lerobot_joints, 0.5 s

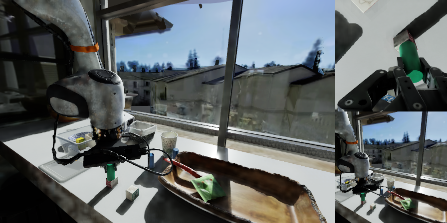R joints -73 13 70 -159 61 173 -118, 389 -8 73, 22 30 -93, -79 62 1, 29. Camera 89 -414 389, 84 49 -22, 51 -86 2
{"j1.pos": -73.2, "j2.pos": 12.7, "j3.pos": 69.8, "j4.pos": -159.3, "j5.pos": 61.0, "j6.pos": 172.6, "j7.pos": -118.0, "grip.pos": 33}

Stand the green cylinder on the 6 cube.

{"j1.pos": -74.6, "j2.pos": 11.2, "j3.pos": 71.7, "j4.pos": -159.6, "j5.pos": 62.0, "j6.pos": 171.7, "j7.pos": -118.8, "grip.pos": 75}
